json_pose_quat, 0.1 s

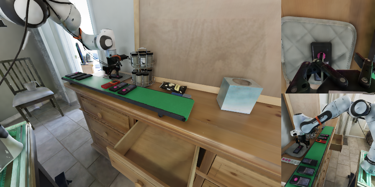R 681 195 32, 0 1 -100, -97 -24 -1, 80. Camera 250 -611 335, 59 66 -47, 73 -68 -4
{"arm": {"position": [0.681, 0.195, 0.032], "rotation": [0.006, -0.788, 0.616, 0.002], "gripper": 0.080}}

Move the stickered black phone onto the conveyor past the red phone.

{"arm": {"position": [0.694, 0.210, 0.065], "rotation": [0.001, -0.789, 0.614, 0.003]}}
